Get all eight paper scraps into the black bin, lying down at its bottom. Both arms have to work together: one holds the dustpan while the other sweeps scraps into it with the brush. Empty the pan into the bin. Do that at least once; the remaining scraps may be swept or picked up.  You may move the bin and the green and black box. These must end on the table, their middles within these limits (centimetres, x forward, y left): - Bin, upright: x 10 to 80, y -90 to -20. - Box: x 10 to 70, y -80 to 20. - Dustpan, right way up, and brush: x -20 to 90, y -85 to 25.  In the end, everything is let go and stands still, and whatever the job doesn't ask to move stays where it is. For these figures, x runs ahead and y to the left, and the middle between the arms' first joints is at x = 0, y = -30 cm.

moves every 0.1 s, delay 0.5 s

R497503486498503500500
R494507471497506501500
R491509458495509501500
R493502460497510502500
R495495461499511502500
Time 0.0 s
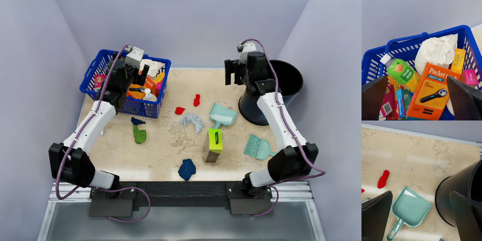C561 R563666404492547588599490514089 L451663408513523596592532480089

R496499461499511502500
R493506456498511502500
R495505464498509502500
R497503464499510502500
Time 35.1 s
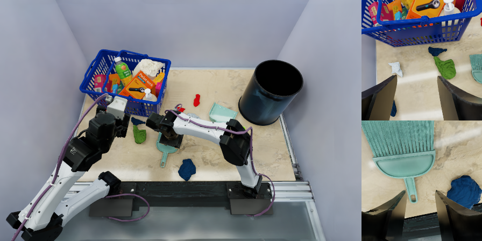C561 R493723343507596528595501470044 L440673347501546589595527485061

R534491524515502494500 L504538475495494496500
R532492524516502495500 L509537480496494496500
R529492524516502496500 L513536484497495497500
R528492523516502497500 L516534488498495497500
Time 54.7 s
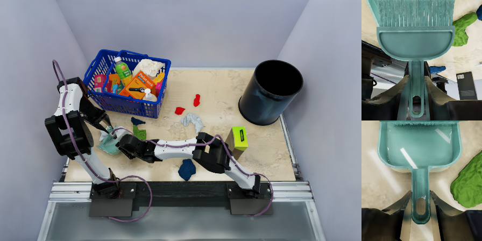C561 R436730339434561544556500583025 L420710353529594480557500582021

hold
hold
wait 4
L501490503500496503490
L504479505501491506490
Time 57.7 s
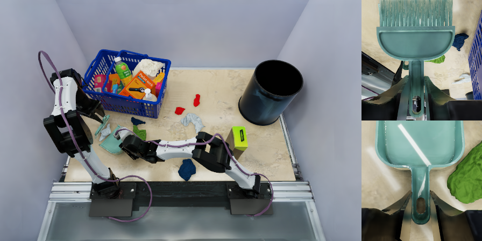C561 R440734340436563544556500583025 L412705364515598490539503592021

R496492500 L499499501
R496494500
R496496500
R497497500
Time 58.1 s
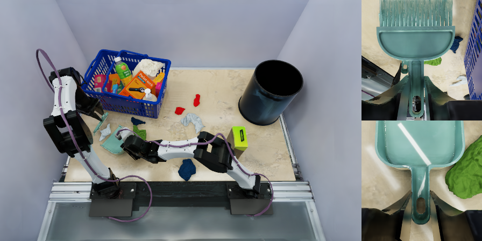C561 R441733340436564544556500583025 L410704366512599494539501592021

R497498500
R497498500
R497498500
R498499500
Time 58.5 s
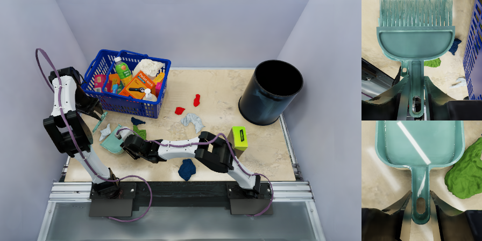C561 R441732340436563544556500583025 L410704366510599495539501592021

hold
hold
hold
hold
R505499498496500493490 L499507503501500499490
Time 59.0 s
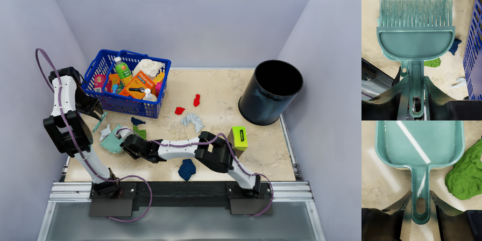C561 R441731340435562544556500583025 L410704366510599495539501592021

R509497495491500486490 L497515506502500499490
R506499496492499488490 L496523505
R502507497494499492490 L495529503
R509524497495500492490 L496528499498500498490
R512530497495501491490 L497524499498500497490
R511529498495501492490 L502517495496501494490
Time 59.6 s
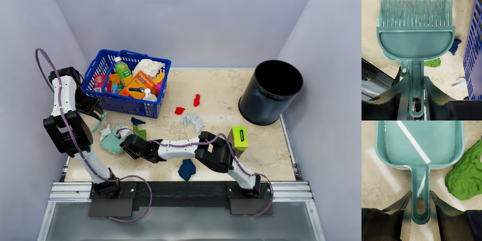C561 R441730340436563544556500583025 L410704367510599495539501592021

R510528498496501492490 L507512490494502491490
R509527498496501493490 L515506482492504485490
R509527498496501493490 L522501476491506480490
R508525499496501493490 L528498471489507479490
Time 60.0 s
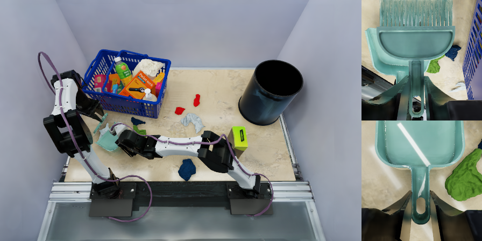C561 R438724340436564542555501583025 L409709368510599496538500593021

R507519499497500495490 L529497470489507480490
R504509500498500497490 L529498471490507482490
L523500476491506485490
L521499479493505488490
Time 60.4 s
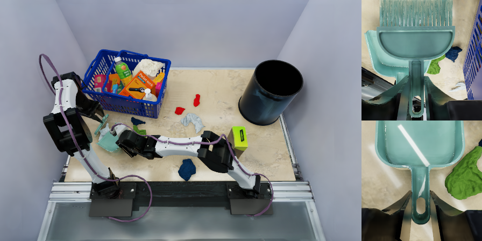C561 R439725339437566541555501583025 L409712367514599494538500592021

L519498482494505490490
L519499482495505491490
L519498482495504492490
L519497482495504492490
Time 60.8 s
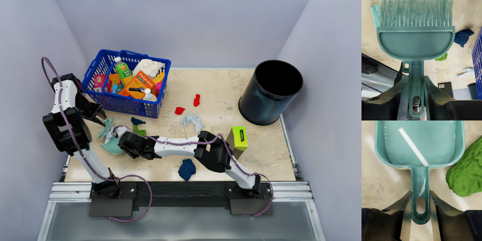C561 R441731339441570540556500583025 L414711362526596487543500590021

L519496483496505493490
L518494482496505494490
L517493484497504494490
L515493485497503494490
